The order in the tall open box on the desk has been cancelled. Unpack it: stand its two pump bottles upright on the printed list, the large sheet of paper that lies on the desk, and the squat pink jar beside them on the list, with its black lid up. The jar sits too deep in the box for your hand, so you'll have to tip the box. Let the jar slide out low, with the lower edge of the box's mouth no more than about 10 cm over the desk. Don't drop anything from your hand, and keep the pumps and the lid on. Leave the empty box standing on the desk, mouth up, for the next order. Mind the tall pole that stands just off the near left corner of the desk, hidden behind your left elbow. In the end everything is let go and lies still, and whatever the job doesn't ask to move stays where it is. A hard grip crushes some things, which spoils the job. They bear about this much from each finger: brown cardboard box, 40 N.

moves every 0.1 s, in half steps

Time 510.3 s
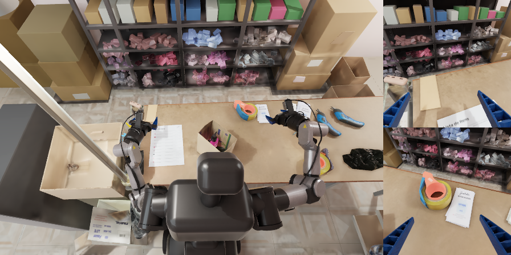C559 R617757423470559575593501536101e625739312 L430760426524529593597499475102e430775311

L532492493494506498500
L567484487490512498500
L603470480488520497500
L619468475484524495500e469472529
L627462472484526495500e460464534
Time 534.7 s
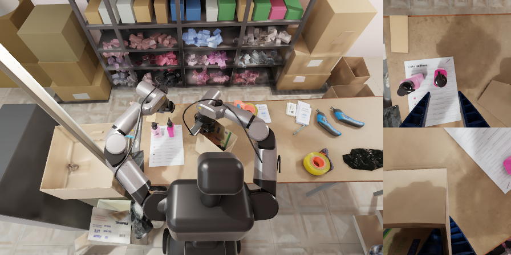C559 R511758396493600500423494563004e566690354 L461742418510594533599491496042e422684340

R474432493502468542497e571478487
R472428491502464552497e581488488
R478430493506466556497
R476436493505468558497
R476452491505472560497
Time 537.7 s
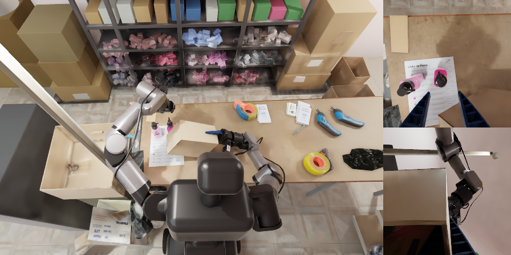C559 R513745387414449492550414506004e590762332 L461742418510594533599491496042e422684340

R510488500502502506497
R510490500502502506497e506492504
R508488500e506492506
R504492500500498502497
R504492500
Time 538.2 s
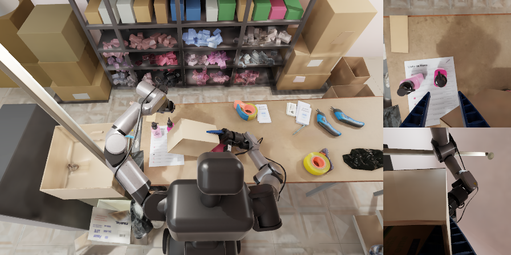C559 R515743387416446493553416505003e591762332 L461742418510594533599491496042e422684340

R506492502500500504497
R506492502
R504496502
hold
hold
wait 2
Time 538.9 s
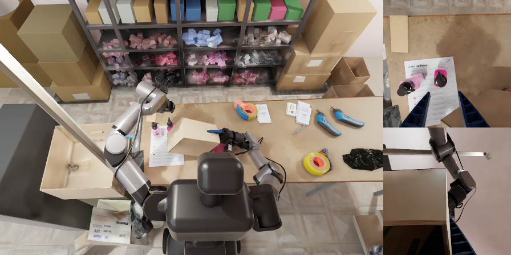C559 R516743387417445493555416506004e591762332 L461742418510594533599491496042e422684340

hold
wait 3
R492478498
R486456497
R500454502500500492497
R516466507501500484497
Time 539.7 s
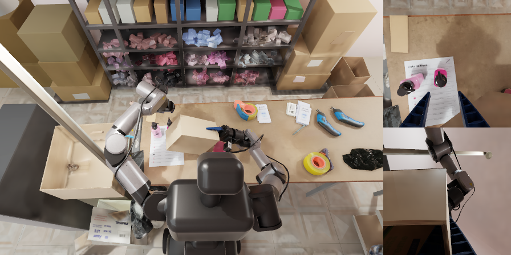C559 R515735388415448493552415506004e596758332 L461742418510594533599491496042e422684340

R547470520502500462497
R571466529500500444497
R590464538501502432497
R596466538501504426497
R598466540503508422497
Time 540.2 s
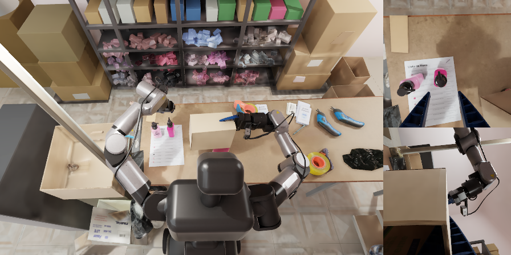C559 R532728394401492493507401508004e613734334 L461742418510594533599491496042e422684340

R596464540505512422497
R591470536505516424497
R587474534505520426497
R579500525499520428497
R575522517495522430497
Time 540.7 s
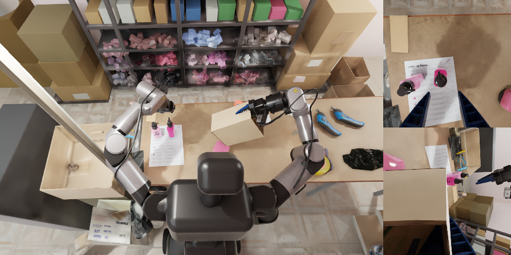C559 R554724402417556506445417512004e616703335 L461742418510594533599491496042e422684340

R574562507489528429497
R566580499485528433497
R560594495481528435497
R558596493479528435497
R550590490479526441497
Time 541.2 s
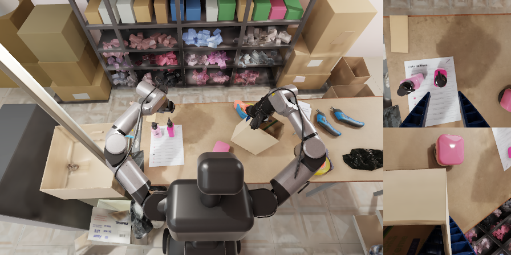C559 R572747403472596508415471543004e612693335 L461742418510594533599491496042e422684340

R546580490480524447497
R536564494486518459497
R528554495491512470497
R516544497495506484497
R506538498498502494497e492492504
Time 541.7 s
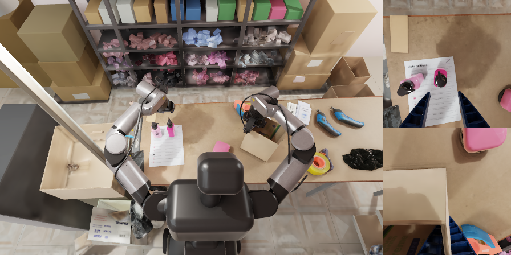C559 R578761402499600501417499555004e605691341 L461742418510594533599491496042e422684340

R506524498e494488498
R508506498
hold
hold
hold
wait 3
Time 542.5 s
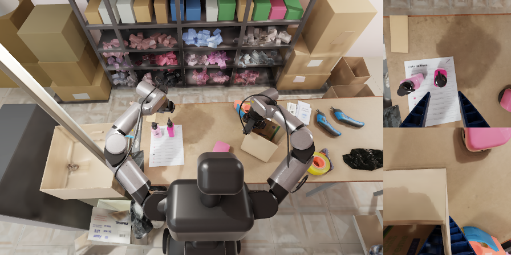C559 R579763402500600501417500556004e605689340 L461742418510594533599491496042e422684340

R500502500500500500539
R500500500500500500539
R500500500500500500529
R502500500500500500509
R502500500
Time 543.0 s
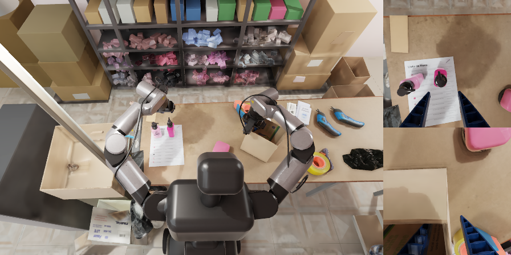C559 R579763402500600501417499555041e605689340 L461742418510594533599491496042e422684340

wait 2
R500466500504500502500
R500432500508500502500
R494410502518490507500
R492408500526482509500
R490412494530462505500
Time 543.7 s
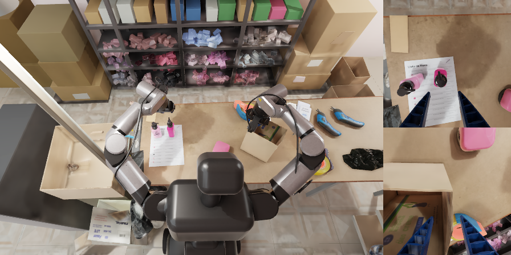C559 R579747401495599513412490546041e610684333 L461742418510594533599491496042e422684340

R487418487530442499500
R465442484526434495509
R449462484522432493509
R421496481513424489519
R405516480509422484515
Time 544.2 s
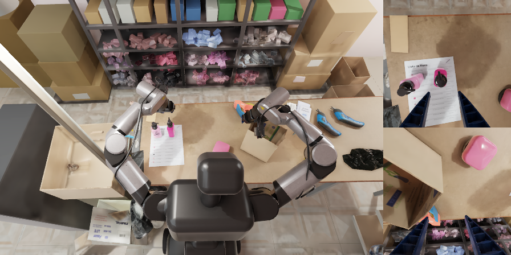C559 R567737397489596526402493483059e614682327 L461742418510594533599491496042e422684340

R401554468501420484523
R410580460497420484516e480528541
R428606453493426486522e484538543
R434620447488430489514
R450614448488438491516
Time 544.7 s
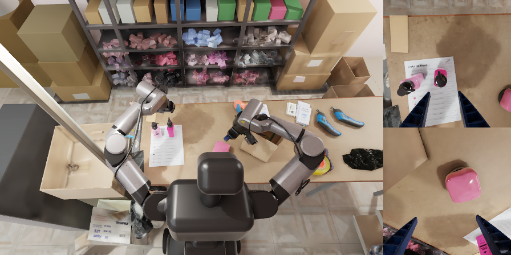C559 R547760386487598514434502425093e609688336 L461742418510594533599491496042e422684340

R458604450490446494510
R470582461492460496506
R475564469492468496500
R485534483496482498500
R494512494
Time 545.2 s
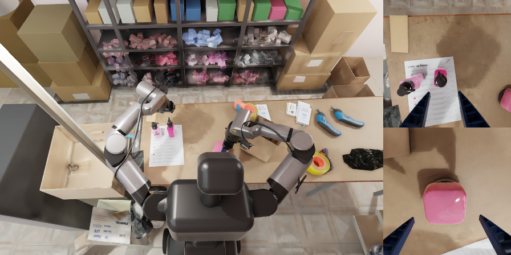C559 R541775379487599506458500409100e606694341 L461742418510594533599491496042e422684340

R498502498
hold
R500520502500504500500
R500538508
R498558504
R496568502498502500500
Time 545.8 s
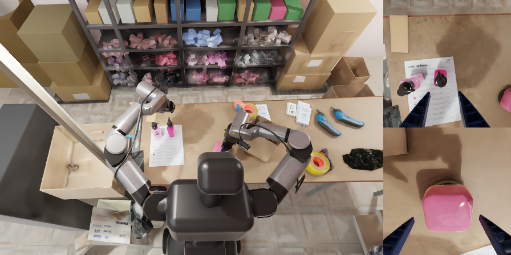C559 R541783381487599507457501410100e605697343 L461742418510594533599491496042e422684340

R496566498
R496558498
R496544498
R498534498
R500518500500500500460
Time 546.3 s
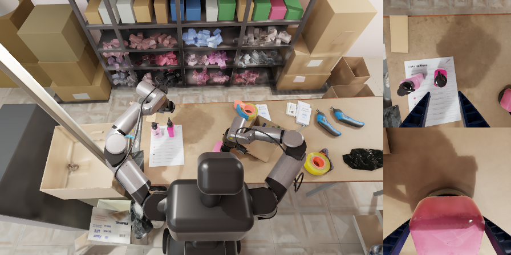C559 R540794381487599506457500410094e603703346 L461742418510594533599491496042e422684340

R500506498500502500460
R498502498500502500460
R498500498500500500460
R500500500500500500460
R500500498
R500500498
R500502500
R500502500
R496490500500510504490
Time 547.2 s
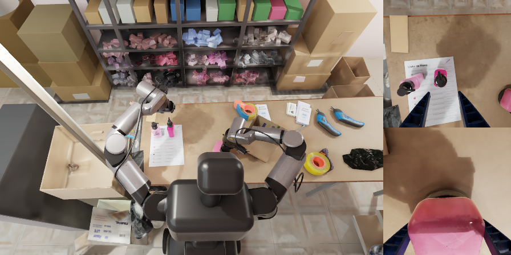C559 R540794381487599506455500411089e604703345 L461742418510594533599491496042e422684340

R494480500502520508490
R490476502507540518490
R484474507511554527490
R484482501507562532490
R482486499504566536490
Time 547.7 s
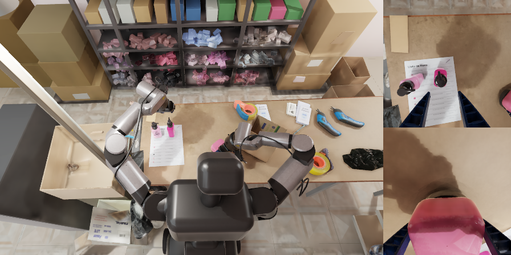C559 R537790381473594520421490440089e612702339 L461742418510594533599491496042e422684340

R482488499498564540490
R482486497494562542490
R486486501490562546490e540530460
R484488499486558547490e538534460
R486490499480556549490
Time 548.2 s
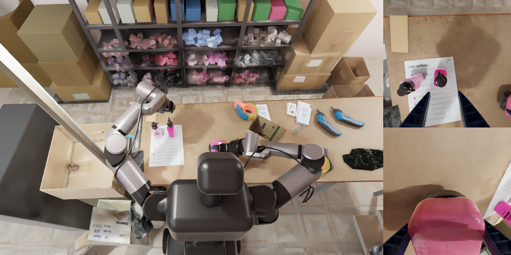C559 R532787382452581533413452494089e621707330 L461742418510594533599491496042e422684340

R484488499478552551490
R486488501474552551490
R488490499472550551490
R488490501468546553490
R488492499466544553490
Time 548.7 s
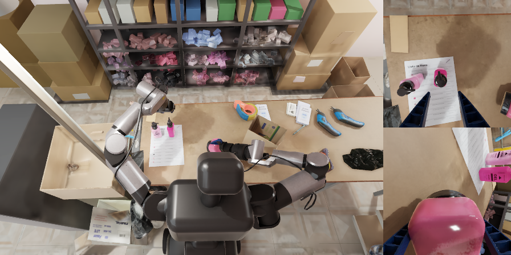C559 R528784382434564540453424544089e626714322 L461742418510594533599491496042e422684340

R492492504464544550490
R490492500462542552490
R488494501460540554490
R490496500458538554490
R490496500458538554490
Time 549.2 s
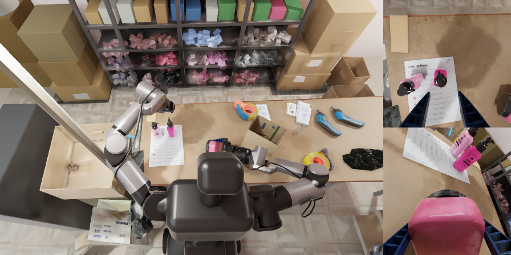C559 R525783382424546546511439579089e628727313 L461742418510594533599491496042e422684340

R490498500458538554490
R490500498459536556490
R490502498459534556490
R492504498464528548490
R494504500470524543490
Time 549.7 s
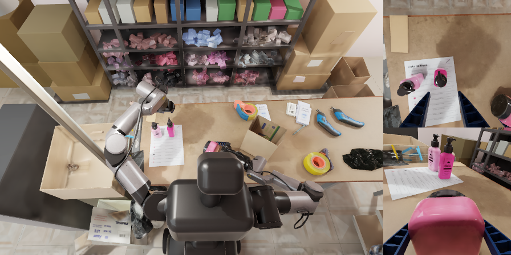C559 R522784380421529554550481584089e626745301 L461742418510594533599491496042e422684340

R496504502481518531490
R498506500485512523490
R500512502493506514490
R500522502
R500514502
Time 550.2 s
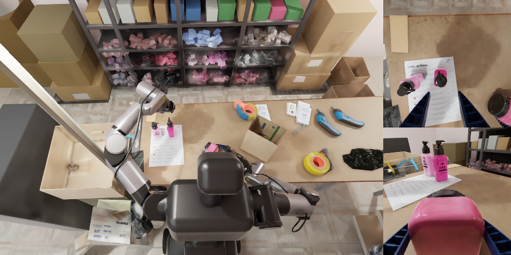C559 R522787380422521558560500580089e623751297 L461742418510594533599491496042e422684340

R500500504
R500494504
R500494504
R500494504
R500494504
R500494504
R500496502
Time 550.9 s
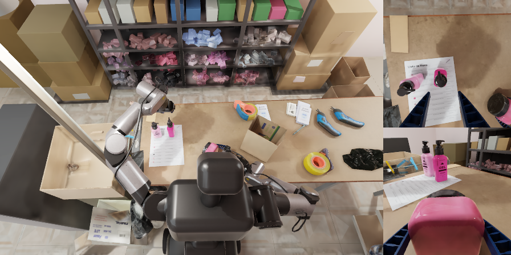C559 R522788380422521558560500580089e623752297 L461742418510594533599491496042e422684340

hold
hold
hold
R500500500500500500514
R500500500500500500512
R500500500498500500510
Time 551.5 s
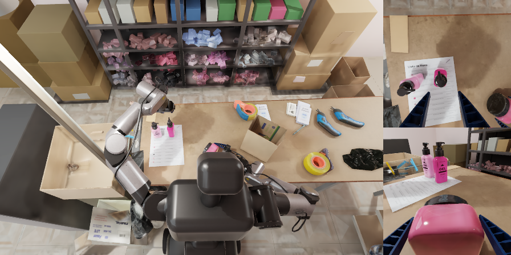C559 R521787380422520558560500580099e623752297 L461742418510594533599491496042e422684340

R502504500
R502504500
R502504500
R502504500
R502506498492500490500
R500506498487500481500
R500496502481502475500
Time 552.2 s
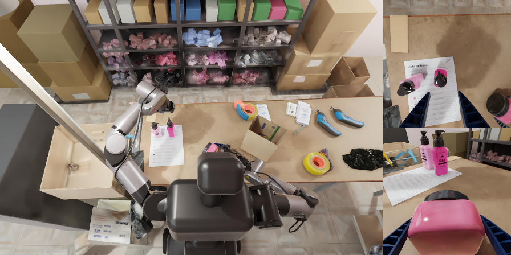C559 R522789380424534556559500580099e621754297 L461742418510594533599491496042e422684340

R502498502475502467500
R502494504472500461500
R498492506470498455500
R496488508466498446500
R492490504462496442500
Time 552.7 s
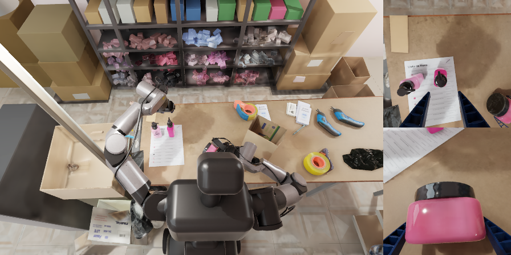C559 R524792378449578537561502579099e611752319 L461742418510594533599491496042e422684340

R492486508462496442500
R494490508462496442500e409368664
R494492508460496442500e404318646
R509496514461498434500
R509492516467498438500
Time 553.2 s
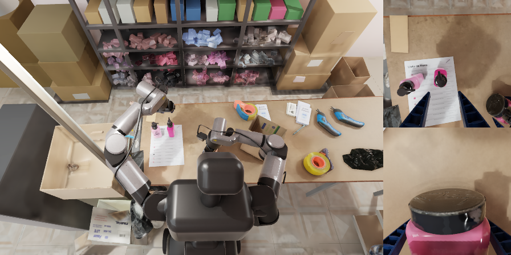C559 R523793377496600499560503580100e586724353 L461742418510594533599491496042e422684340

R505490516472498449500
R505496512480500461500
R505496514487500471500
R504498508495500484460
R504498506500500494460
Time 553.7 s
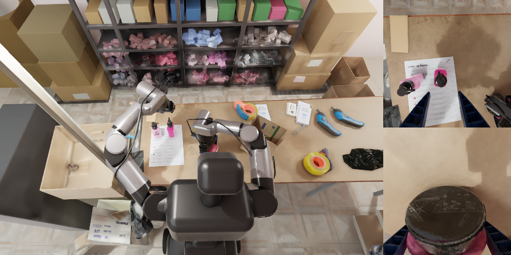C559 R524792379521597485559500580089e561708358 L461742418510594533599491496042e422684340

R502500500500500498460
R500500500500500500460
R500500500500500500460
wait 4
R486488501502498508490
R472476505505496516490
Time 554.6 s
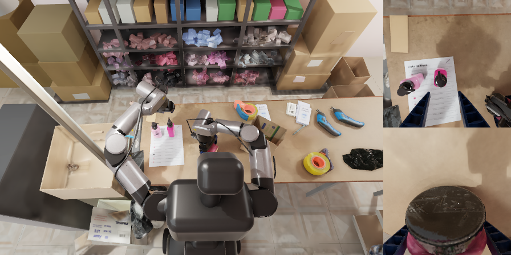C559 R522791379518597486559501581089e563707358 L461742418510594533599491496042e422684340

R432472509512492535490
R401476512516488551490e542468496
R381484511519484561490e550484496
R381490517525482563490
R372498508523482567490
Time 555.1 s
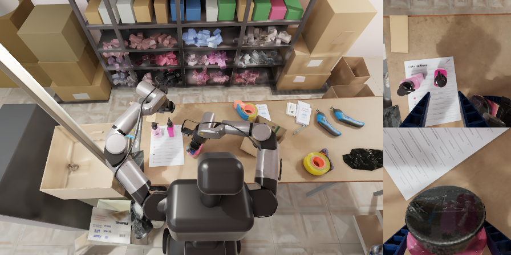C559 R495787383470595503544511589089e573707357 L461742418510594533599491496042e422684340

R374504504521484565490
R374510506521486565490
R372512506523486567490e516606493
R378514499525490563490e501618488
R380516495525494561490
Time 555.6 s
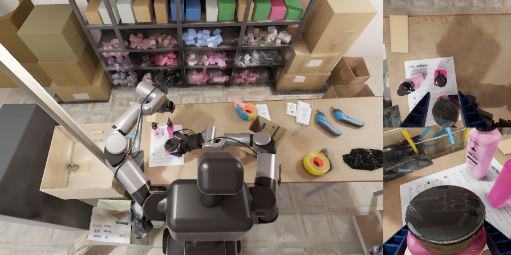C559 R462788386422560517526507596089e577727355 L461742418510594533599491496042e422684340

R396516491522496551490
R414516492518498543490
R438512495513500531490
R456514496509502522490
R476518499505502512490
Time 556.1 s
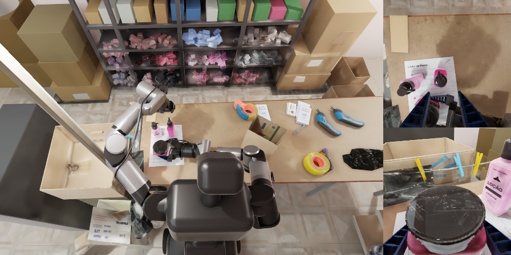C559 R445792385408532522523500597089e569749349 L461742418510594533599491496042e422684340

R490526500
R498516500
hold
R496496498
R496496498
R498496498
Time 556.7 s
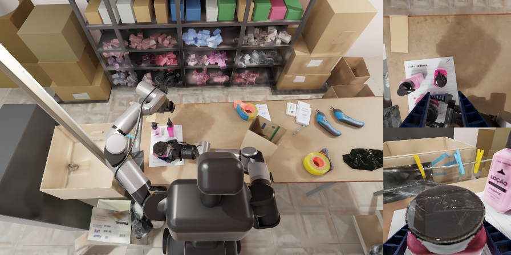C559 R445795385408532522524500597089e568751347 L461742418510594533599491496042e422684340

hold
hold
hold
hold
R500500502500500500514
R500500502500500500512
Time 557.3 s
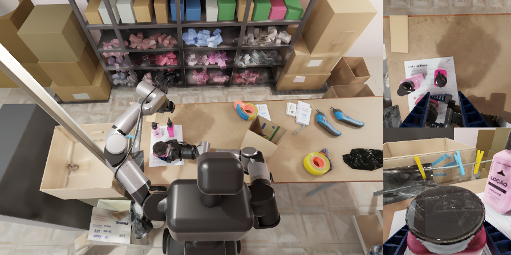C559 R445795385408531522524500597094e568751347 L461742418510594533599491496042e422684340

R500500500500500500510
R502504500
hold
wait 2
R520472495
R538444492
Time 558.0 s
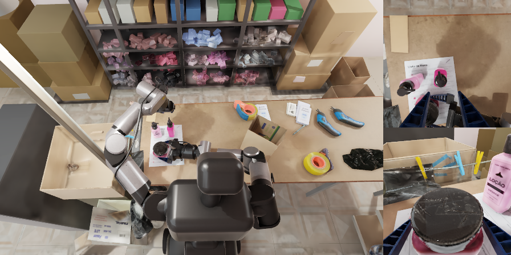C559 R447791384408532522523500597100e571750347 L461742418510594533599491496042e422684340

R550416490
R555408488
R546418490
R536434494
R520466495
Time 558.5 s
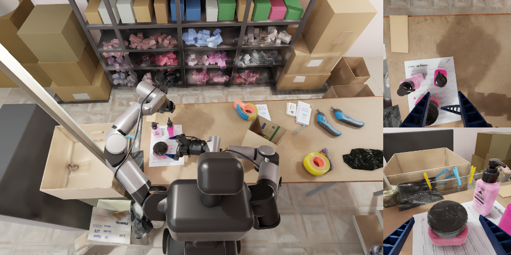C559 R458774382408532522524500597100e585746347 L461742418510594533599491496042e422684340

R506484500
hold
hold
hold
hold
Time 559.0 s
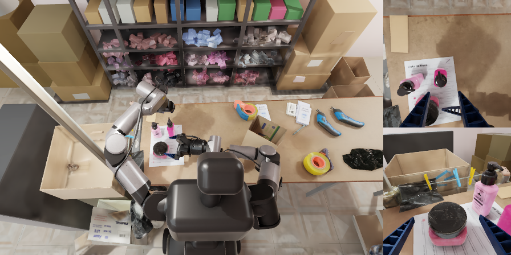C559 R459773382408531522523500597100e586745347 L461742418510594533599491496042e422684340

hold
hold
hold
hold
hold
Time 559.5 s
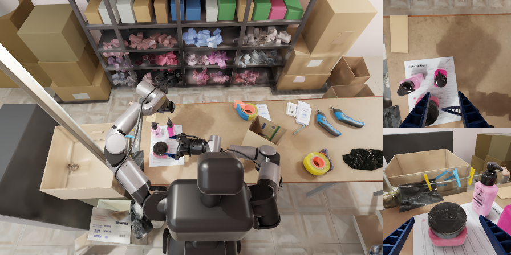C559 R459773382408531522524500597100e586745347 L461742418510594533599491496042e422684340

hold
hold
hold
hold
